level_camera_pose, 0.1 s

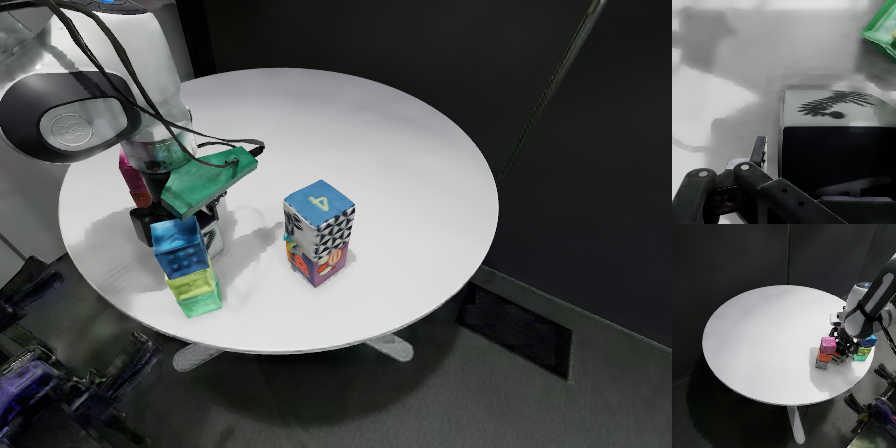R -213 448 368, 0 100 0, -56 0 -83, 84. Camera 493, 5 74 67, 100 -7 0
R447612342500600500444500417084

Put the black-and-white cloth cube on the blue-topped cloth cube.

R447611342500600500444500417084
